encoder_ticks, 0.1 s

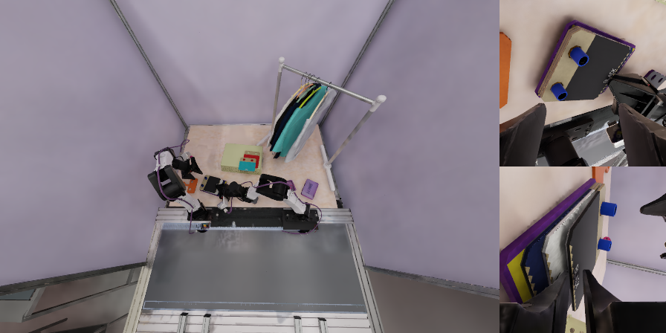R joints 72 131 61 51 -10 -90, 175 232 32, 12 94 -32, 11 31 94, 14. L joints 31 96 69 -71 30 15, 235 358 108, 15 -49 -86, 27 -82 51, 69. Camera -164 -15 962, 47 3 -88, 1 -100 -3
2871,3535,2738,2623,1939,1019,14,2399,3135,2833,1236,2384,2218,69

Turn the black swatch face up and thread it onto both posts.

2817,3481,2760,2403,1742,975,14,2399,3135,2833,1236,2384,2218,70
